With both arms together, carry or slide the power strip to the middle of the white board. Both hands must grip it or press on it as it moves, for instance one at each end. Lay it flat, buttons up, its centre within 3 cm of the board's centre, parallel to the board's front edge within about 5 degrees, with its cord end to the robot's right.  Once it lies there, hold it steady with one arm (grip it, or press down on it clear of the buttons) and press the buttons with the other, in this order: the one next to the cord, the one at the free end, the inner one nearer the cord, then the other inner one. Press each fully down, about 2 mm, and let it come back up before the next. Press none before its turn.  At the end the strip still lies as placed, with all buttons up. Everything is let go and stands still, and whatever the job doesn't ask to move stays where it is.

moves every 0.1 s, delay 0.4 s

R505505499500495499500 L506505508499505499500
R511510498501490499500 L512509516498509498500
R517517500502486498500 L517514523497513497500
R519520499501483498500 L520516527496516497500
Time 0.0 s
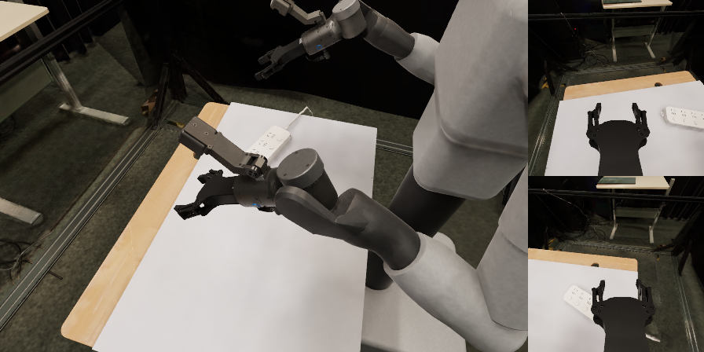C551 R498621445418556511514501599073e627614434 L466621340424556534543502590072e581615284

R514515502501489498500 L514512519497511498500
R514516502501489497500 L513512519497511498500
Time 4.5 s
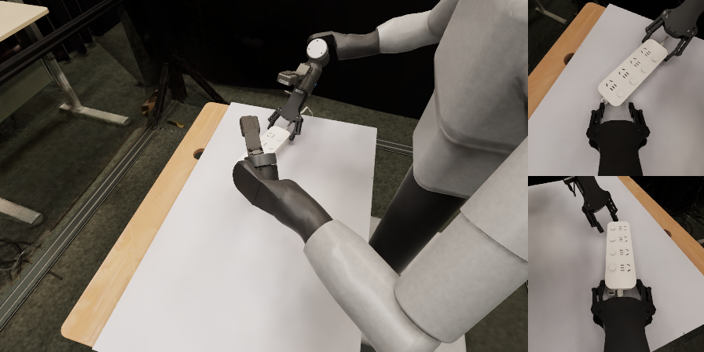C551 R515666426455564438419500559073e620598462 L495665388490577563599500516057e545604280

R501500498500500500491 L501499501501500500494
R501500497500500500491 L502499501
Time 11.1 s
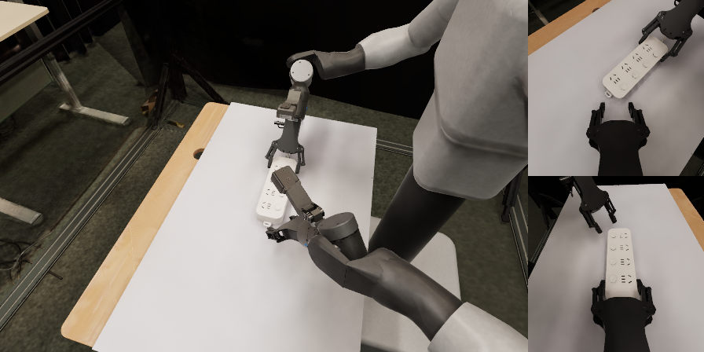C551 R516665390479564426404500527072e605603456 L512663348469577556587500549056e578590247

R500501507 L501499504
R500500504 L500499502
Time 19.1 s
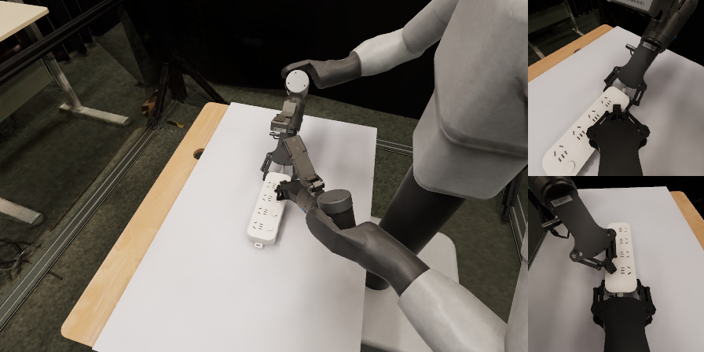C551 R512666380479564426404500528067e599605452 L514660377469560574592500539000e576603261

L500507495
L500507495
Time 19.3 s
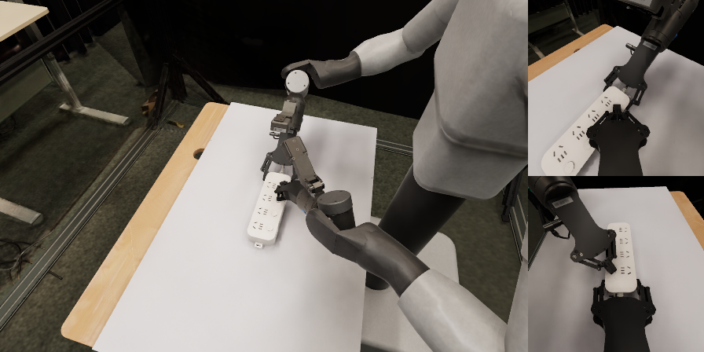C551 R512666380479564426404500528067e599605452 L514661377469560574592500539000e576603261

L500507495
L500507495
L499498496
L497489498
L492487484
L488490471
L488497465
L490499466
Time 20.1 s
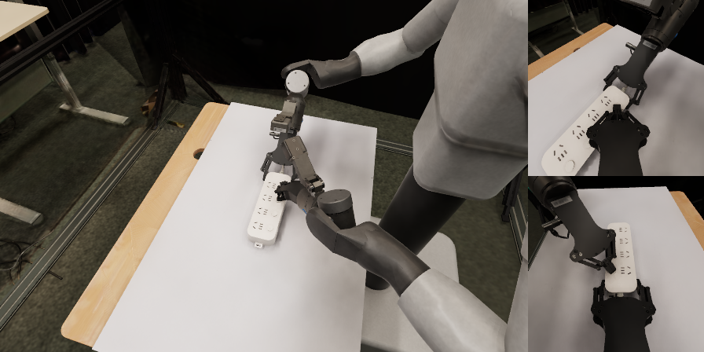C551 R512666380479564426404500528067e599605452 L515661377469561573592500539000e576603261

L489499464
L489501467
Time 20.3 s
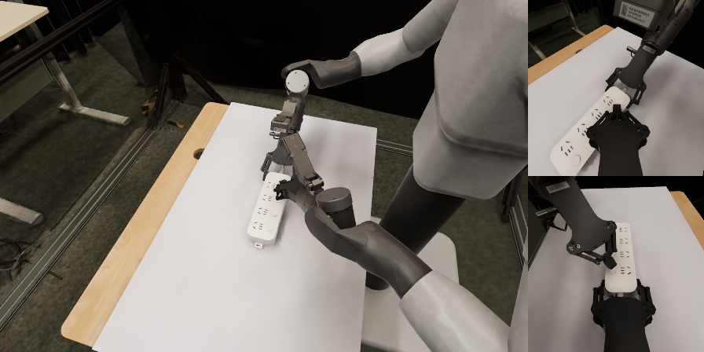C551 R512666380479564426404500528067e599605452 L513657374469561573592499539000e575601258

L489503466
L489503463
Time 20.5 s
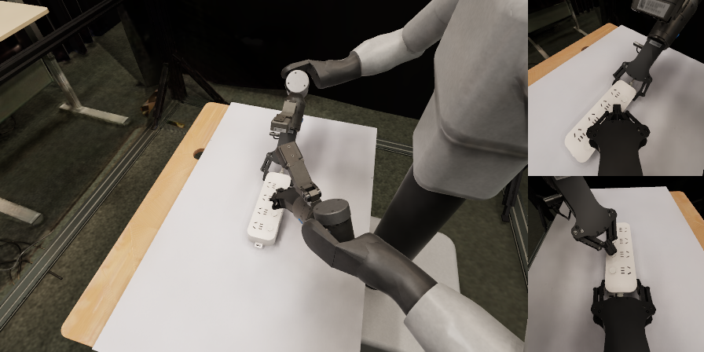C551 R512666380479564426404500528067e599605452 L511657367469561573592499539000e575597254

L489504465
L493507476
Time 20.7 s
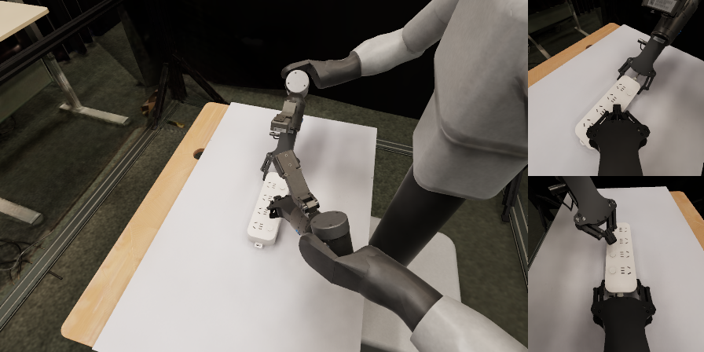C551 R512666380479564426404500528067e599605452 L509656361469561573592499539000e575593250

L496509486
L498513491
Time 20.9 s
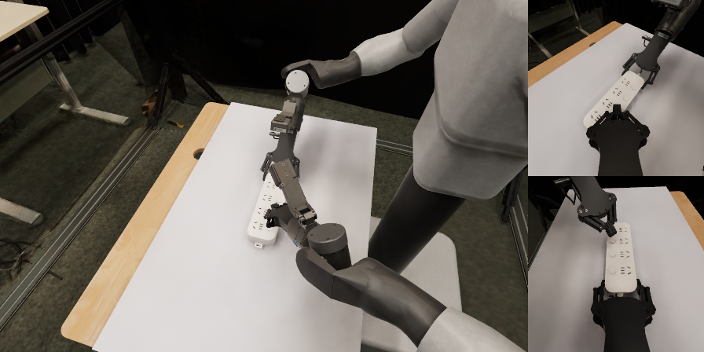C551 R512666380479564426404500528067e599605452 L507657355469561573592499539000e575589247

L499516493
L500511497
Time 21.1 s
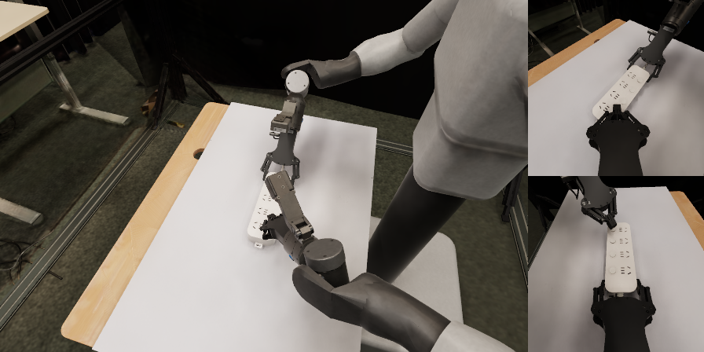C551 R512666380479564426404500528067e599605452 L505657349469561573592500539000e575586245

L500508497
L500498497
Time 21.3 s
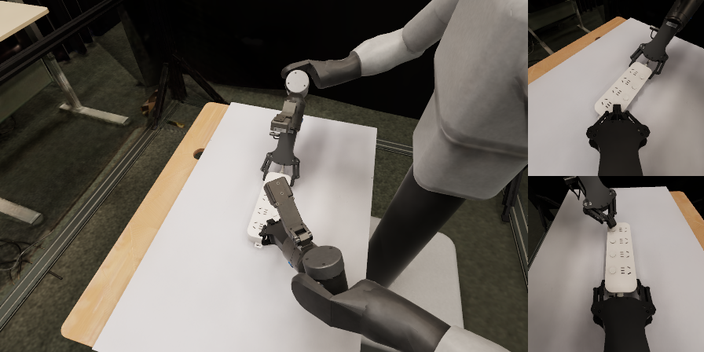C551 R512666380479564426404500528067e599605452 L505659347469561573592500540000e576586244

L500489498
L503488513
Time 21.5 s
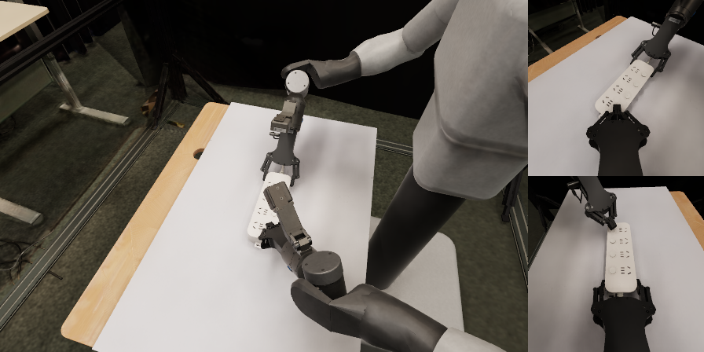C551 R512666380479564426404500528067e599605452 L505661347468560573592500539000e576586245

L506490528
L508493531
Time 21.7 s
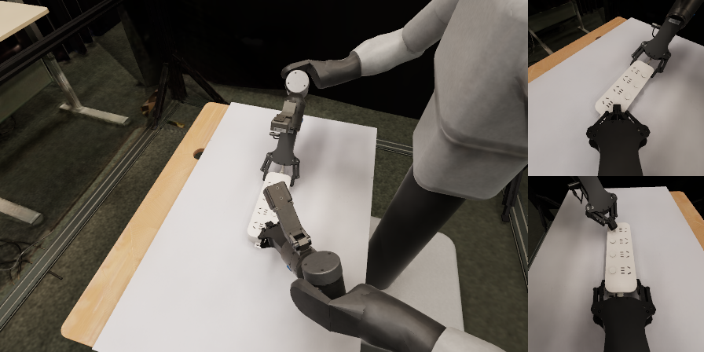C551 R512666380479564426404500528067e599605452 L505661347469560573592500539000e576586245

L508496531
L508499533
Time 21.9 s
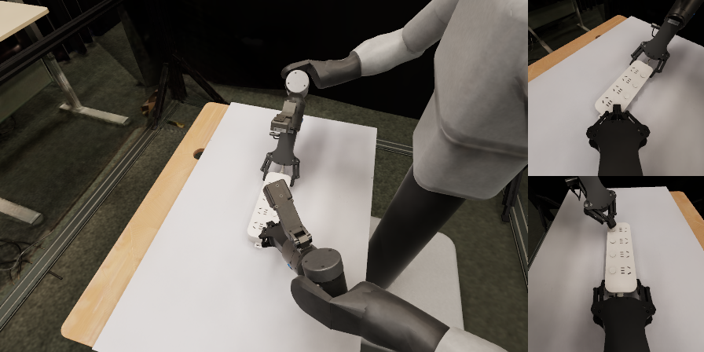C551 R512666380479564426404500528067e599605452 L505659347469562572592500540000e576586245

L508499532
L504502521
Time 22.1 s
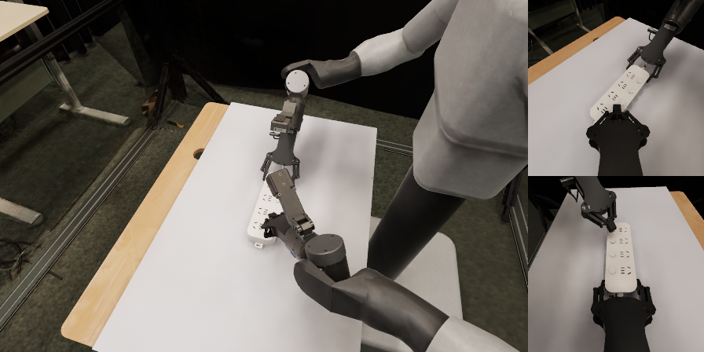C551 R512666380479564426404500528067e599605452 L506658351469562572592500540000e576588246

L501507511
L500513502
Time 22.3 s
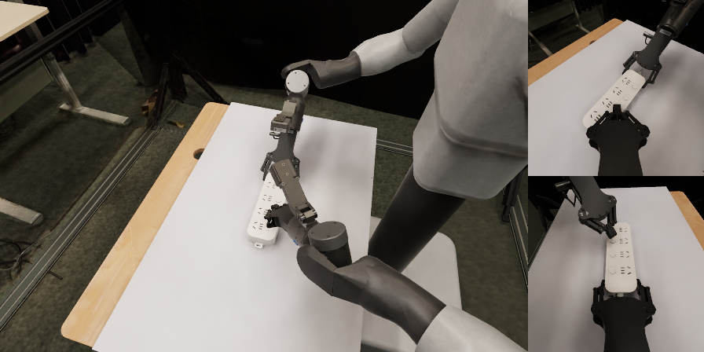C551 R512666380479564426404500528067e599605452 L509658359469562572592500540000e576592249

L499515498
L499511497
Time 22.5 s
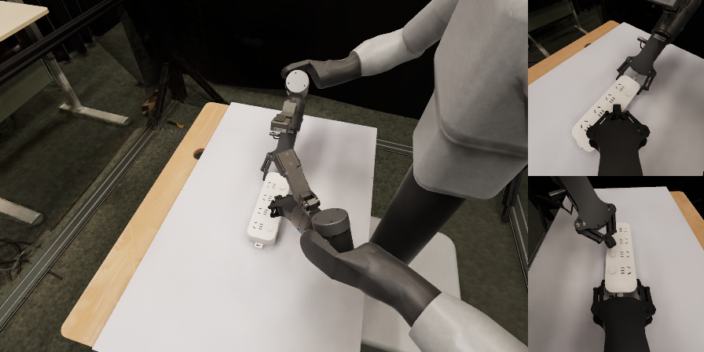C551 R512666380479564426404500528067e599605452 L511658365469561573592500539000e576596252

L500507496
L500498497
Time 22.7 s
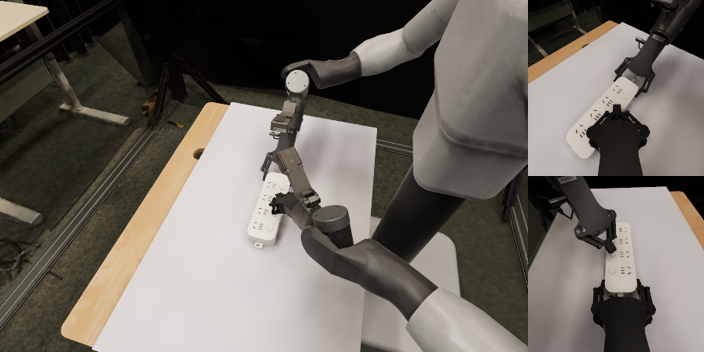C551 R512666380479564426404500528067e599605452 L511659366469561573592500539000e576597254

L499488498
L494488484
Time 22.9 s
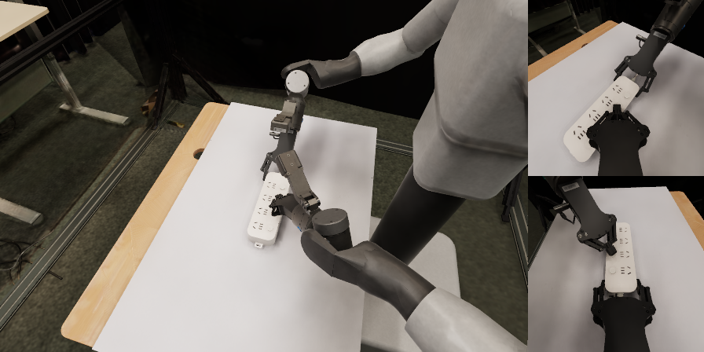C551 R512666380479564426404500528067e599605452 L511661367469560573592500539000e576598254

L489492471
L490499470
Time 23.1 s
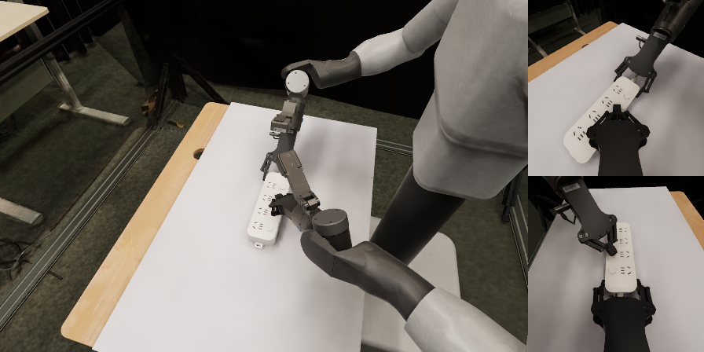C551 R512666380479564426404500528067e599605452 L511661367469560573592500539000e576598254

L494504481
L496509488
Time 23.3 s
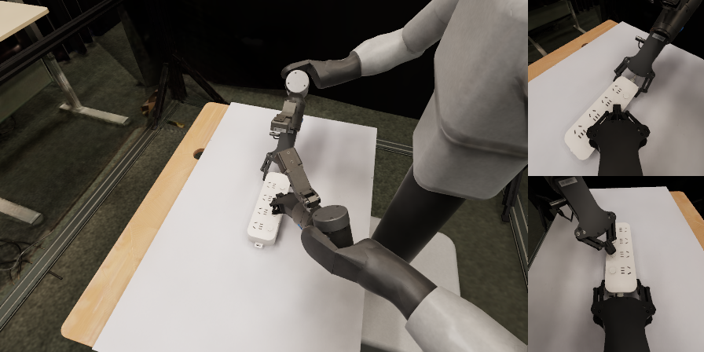C551 R512666380479564426404500528067e599605452 L511659366469561573592499539000e576597253

L498514491
L499516493
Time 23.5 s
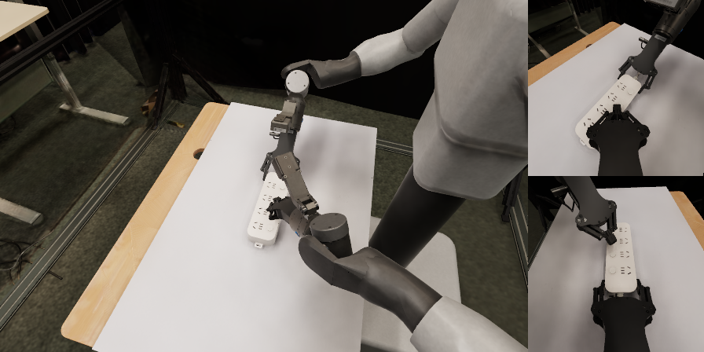C551 R512666380479564426404500528067e599605452 L509657361469561573592499539000e576593250

L501511496
L501508497
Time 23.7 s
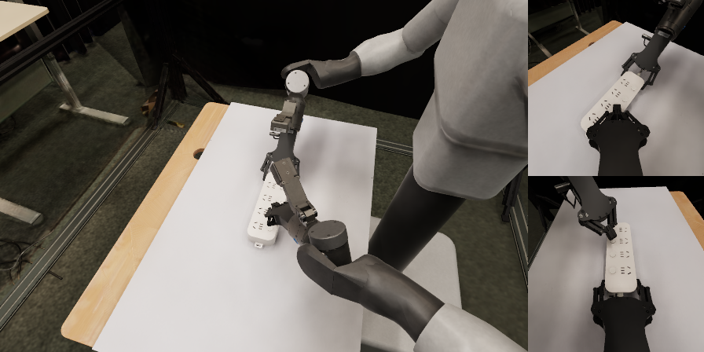C551 R512666380479564426404500528067e599605452 L508658358469561573592500539000e576592249

L501494497
L500480498
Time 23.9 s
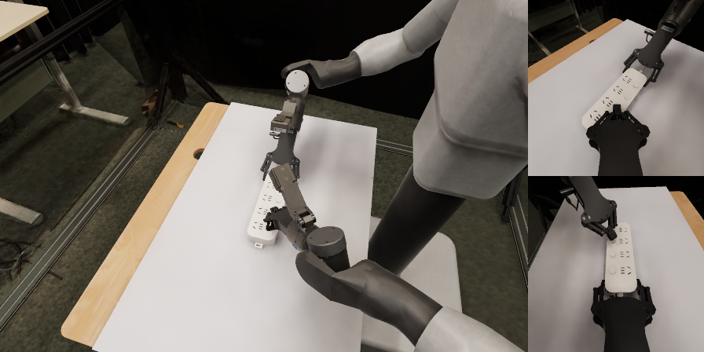C551 R512666380479564426404500528067e599605452 L508660357469561573592500540000e576592249

L498481500
L497491500e503501500
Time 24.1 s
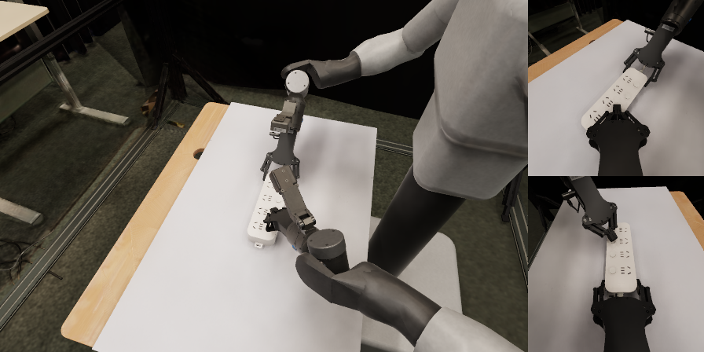C551 R512666380479564426404500528067e599605452 L507661357468560574592500539000e576592249

L499500498e504502501
hold
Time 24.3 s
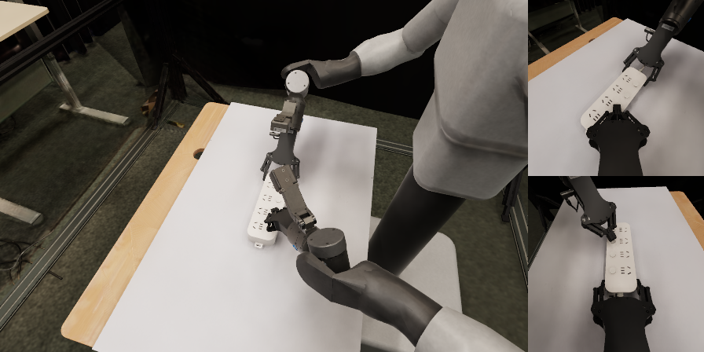C551 R512666380479564426404500528067e599605452 L508659356469561573592499540000e576592249

hold
L498499499
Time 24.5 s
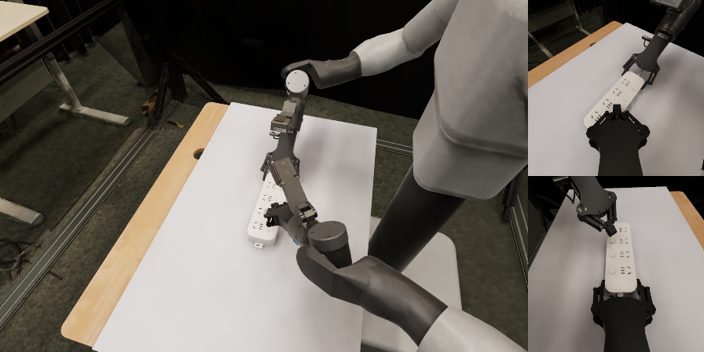C551 R512666380479564426404500528067e599605452 L508656357469561573592500539000e576591248

L498499499
hold
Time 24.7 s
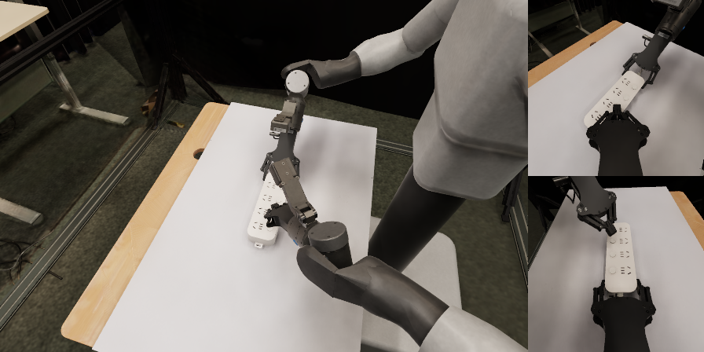C551 R512666380479564426404500528067e599605452 L508656356469561573592500540000e577591248

hold
R500501501500499500514 L499494497500500500540
R500501501500499500506 L498488494500500500540
L497480490500500500540
R498498501 L498475488500501500540
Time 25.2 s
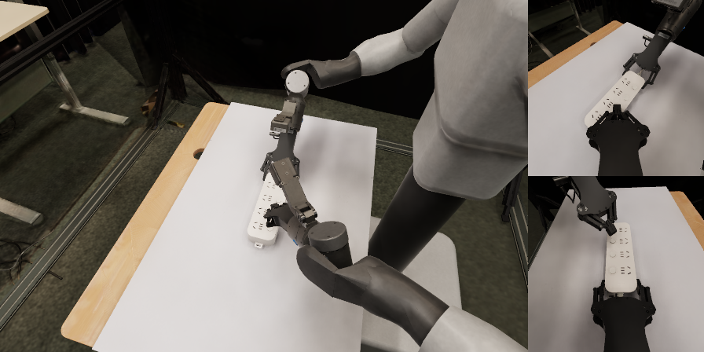C551 R512666380479564426404500528067e599605452 L508656356469561573592500540000e577591248

R500489507 L497472486500501500531
R502481513 L497472485499500500518
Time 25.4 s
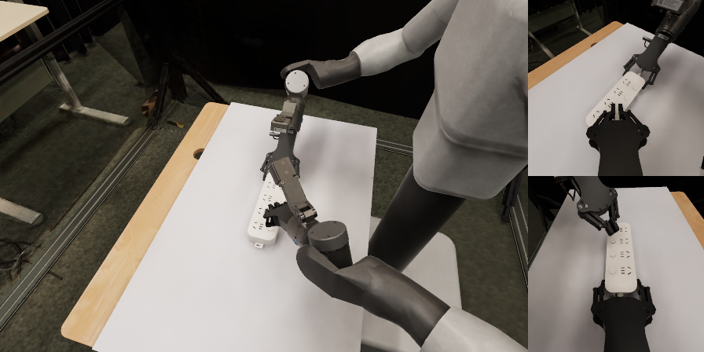C551 R512667379479564426404501527069e599605452 L507654356469561572592500540018e576590247

R503468517 L496472485499500500505
R504458518 L497472486
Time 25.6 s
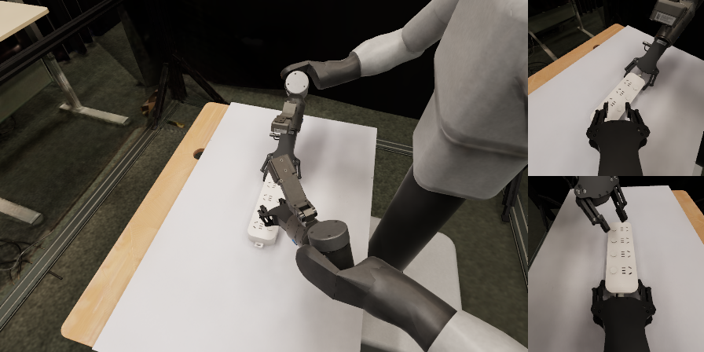C551 R512667379480564426404501527072e599605452 L507650354469561573592500540047e576587245

R503456516 L497475487
R502460515 L498477489
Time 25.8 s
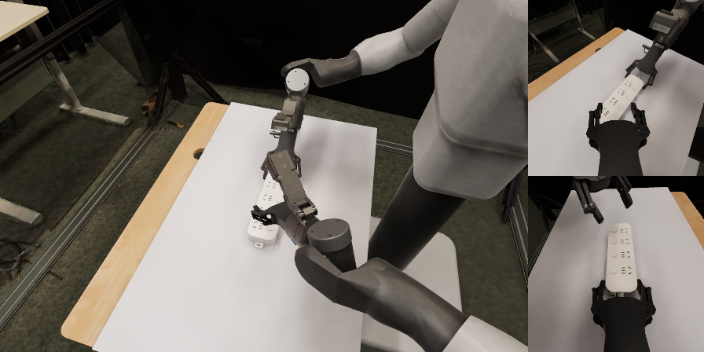C551 R513664381480564426404501527072e600604453 L506644351469561573592500540069e576582242

R501477508 L500487494
R499492504 L501496498
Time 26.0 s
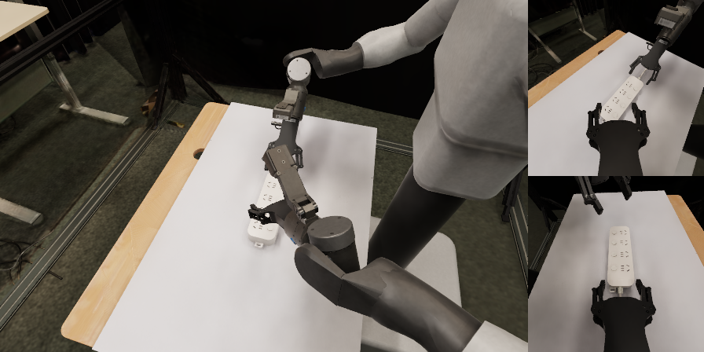C551 R514658384480564426404501527072e602602456 L505638348469561572592500540071e575577240

hold
hold
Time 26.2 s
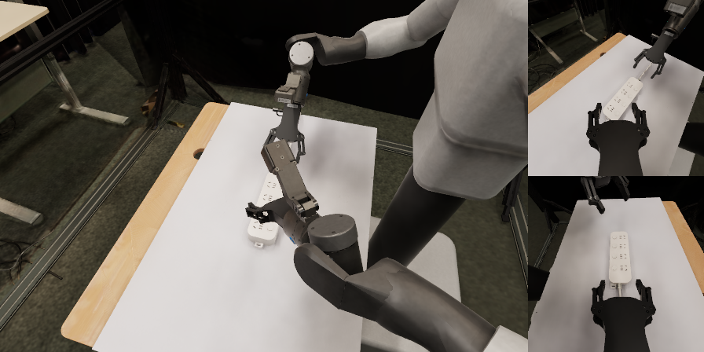C551 R515649387480564426404501527072e603600460 L504633346469561572592500540071e576573238

hold
hold
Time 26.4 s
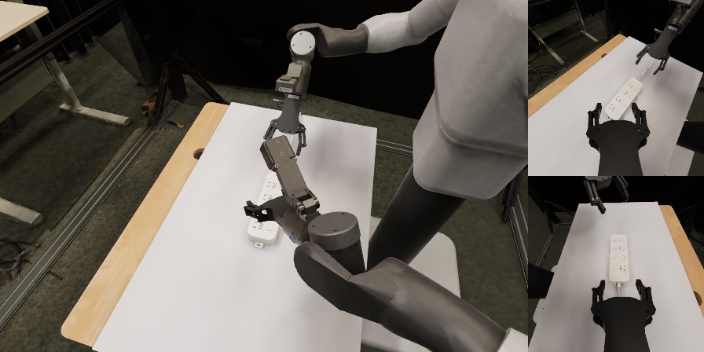C551 R514645389479564426404500527072e604599461 L504631345468562572592501540071e576571237

hold
hold
